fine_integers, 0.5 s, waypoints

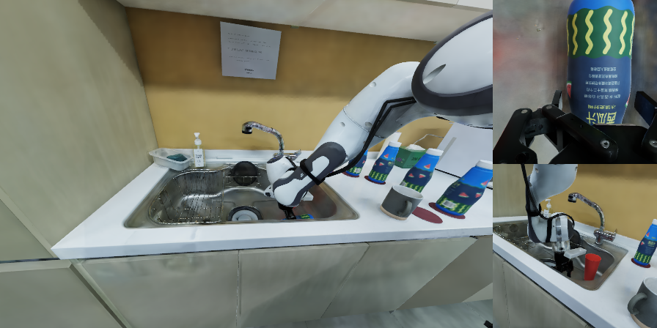R 565 86 -159, -12 -34 -93, -99 5 11, 87. Camera 122 382 379, 89 -13 -43, -12 -99 5
56490,8581,-15862,19523,-20105,2254,8736

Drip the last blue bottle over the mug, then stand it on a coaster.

56513,8116,-17941,19507,-20141,2301,8742
